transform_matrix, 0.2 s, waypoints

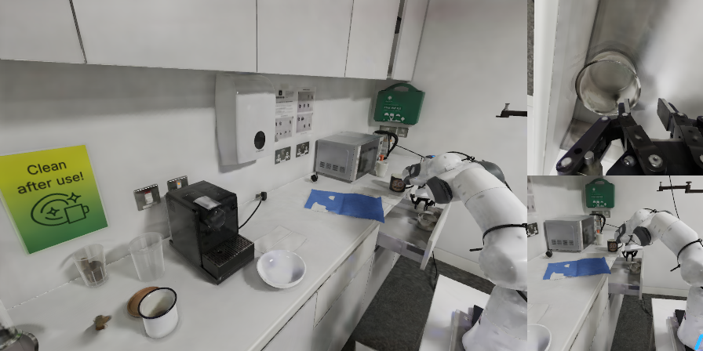R 332 -752 -77, 1 -21 -98, 95 32 -6, 38. Camera 187 778 602, 63 -69 -36, -74 -68 0
matrix: -0.323 0.946 0.010 0.332 0.924 0.318 -0.214 -0.752 -0.205 -0.060 -0.977 -0.077; gripper: 0.038

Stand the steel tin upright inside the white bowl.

matrix: -0.325 0.946 0.012 0.332 0.922 0.320 -0.219 -0.759 -0.210 -0.060 -0.976 -0.116
